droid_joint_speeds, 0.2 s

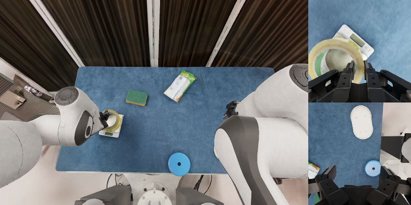R joints -1 -42 1 -154 0 112 45, 322 -251 306, -2 -2 -100, -100 0 2, 85. L joints -2 1 3 -158 1 159 102, 394 256 78, 1 0 -100, -54 84 0, 17. Camera 194 -12 846, 38 2 -92, 3 -100 0

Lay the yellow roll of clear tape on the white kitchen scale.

[0.00, 0.00, 0.00, 0.00, 0.00, 0.00, 0.00, 0.00, 0.00, 0.08, -0.01, 0.00, -0.01, 0.07, 0.00, 1.00]
